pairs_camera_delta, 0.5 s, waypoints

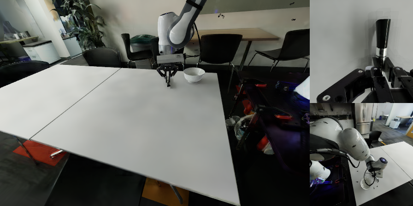R 82 -145 786, 9 79 60, -100 6 6, 15. Camera 391, -7 -79 -61

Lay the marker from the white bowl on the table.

position x=-2 y=+1 z=+4 rotation rx=-0.3 ry=-1.3 rz=-0.1 grip=-14
